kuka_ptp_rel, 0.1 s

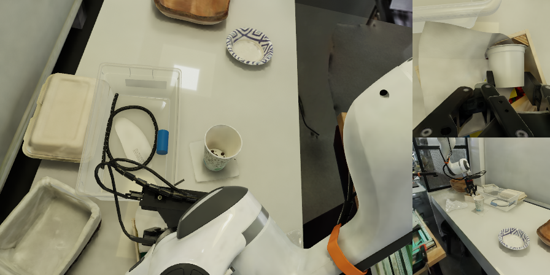R joints 1 36 15 -108 -39 129 -42, 584 87 60, -3 -35 -93, -100 9 0, 39. Camera 631 216 751, -13 -46 -88, -99 -1 15

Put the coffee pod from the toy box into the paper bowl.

PTP_REL {A1 0.00, A2 -0.65, A3 0.21, A4 -0.18, A5 0.32, A6 -0.44, A7 -0.19}
GRIP(33.0)
